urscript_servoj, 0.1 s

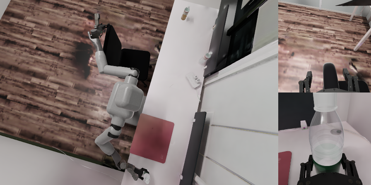R joints -30 30 29 -75 39 -13 22, 372 -603 116, 97 -19 -17, -20 -98 0, 60. L joints 71 -1 -111 -66 -59 43 -26, -463 711 304, -6 85 -52, 97 17 16, 72. Camera 138 -68 1486, -5 16 -99, 96 29 0
servoj([-0.5196, 0.5284, 0.5073, -1.3163, 0.6805, -0.2253, 0.3800]) # right
rq_move(43) # right
servoj([1.2332, -0.0135, -1.9441, -1.1506, -1.0323, 0.7531, -0.4583]) # left
rq_move(2) # left

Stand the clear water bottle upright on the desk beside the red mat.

servoj([-0.5154, 0.5311, 0.5023, -1.3038, 0.6766, -0.2353, 0.3865]) # right
rq_move(185) # right
servoj([1.2336, -0.0124, -1.9433, -1.1485, -1.0325, 0.7528, -0.4629]) # left
rq_move(1) # left
